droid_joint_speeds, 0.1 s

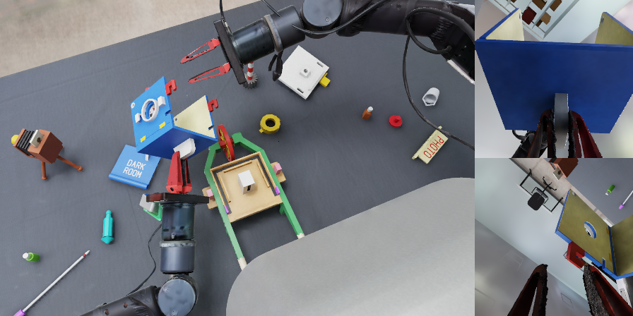R joints 37 149 -92 56 -29 73, 541 0 322, 11 95 -28, -78 -9 -62, 25. L joints 7 144 -52 -28 -70 -42, 438 74 220, 91 -37 19, 10 63 77, 10. Camera 169 79 783, 37 -16 -91, -40 -92 0

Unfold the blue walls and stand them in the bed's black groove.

[0.00, 0.00, 0.00, 0.00, 0.00, 0.00, 0.73, -0.20, 0.17, -0.49, 0.51, -0.19, 0.76, 1.00]
